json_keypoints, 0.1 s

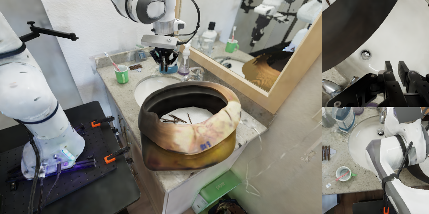R 507 61 177, 7 -1 -100, -64 77 -5, 16. Camera 128 -498 565, 40 60 -69, 85 -52 3
{"arm": {"points": [498.0, 62.0, 296.3, 518.4, 47.1, 177.7, 495.5, 74.7, 175.7]}}

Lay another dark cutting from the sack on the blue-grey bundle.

{"arm": {"points": [492.2, 23.4, 307.4, 510.9, 13.5, 188.0, 485.4, 38.1, 187.2]}}
